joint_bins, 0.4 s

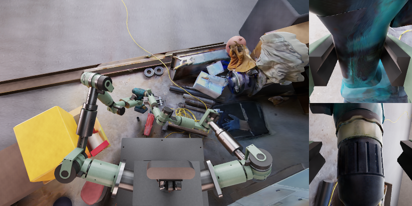R joints 153 -103 -139 -81 0 86 -30, 529 99 322, 79 26 -55, 55 11 83, 71. L joints -26 86 -119 118 2 -40 11, 523 174 222, 46 -47 -75, -53 -83 18, 42. Camera 2 56 1491, 36 0 -93, 1 -100 1

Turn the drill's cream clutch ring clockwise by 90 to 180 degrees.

125 122 141 83 121 175 113 243 128 128 128 128 128 128 128 0
